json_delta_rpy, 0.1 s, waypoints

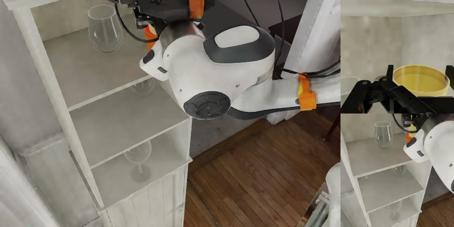R 596 48 659, 83 -56 2, -56 -83 -2, 75. Camera 146 513 981, 45 -50 -74, -74 -67 0

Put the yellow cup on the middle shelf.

{"arm": {"position": {"x": -40.3, "y": 25.4, "z": 36.3}, "rotation": {"roll": -0.1, "pitch": 1.9, "yaw": 8.1}, "grip": 0.40}}
